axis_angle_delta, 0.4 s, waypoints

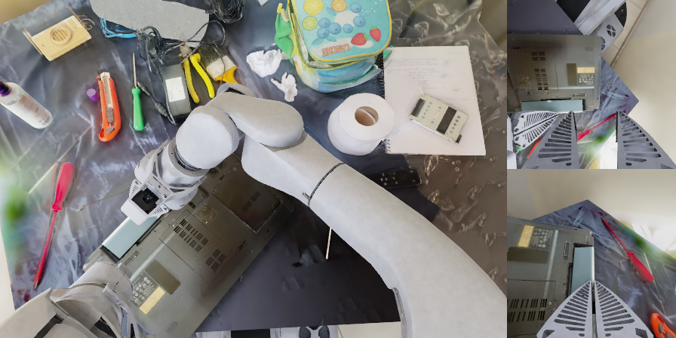R 505 217 82, -17 52 -84, 65 70 30, 1. L 358 230 209, 11 27 -96, -75 65 10, 70. Camera 378 29 781, 28 -5 -96, -3 -100 4

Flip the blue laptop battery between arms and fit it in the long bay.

right position: 0.0 -0.2 -0.8; rotation: -0.86 0.49 0.13 0.4; gripper: 0.2
left position: 0.0 0.0 0.0; gripper: 7.2
